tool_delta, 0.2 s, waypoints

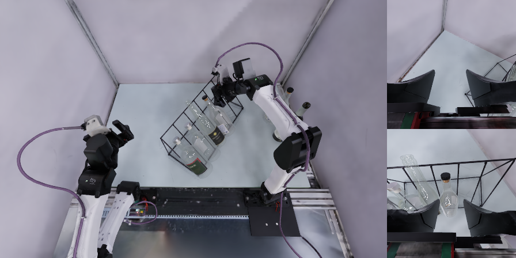R 107 616 531, -58 67 46, 62 0 78, 65. L -329 592 342, -29 25 92, 90 -25 35, 86. Camera 856, -2 86 51, 100 2 0

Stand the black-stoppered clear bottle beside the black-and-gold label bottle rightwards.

R494492510505495497499 L500500500500500500500
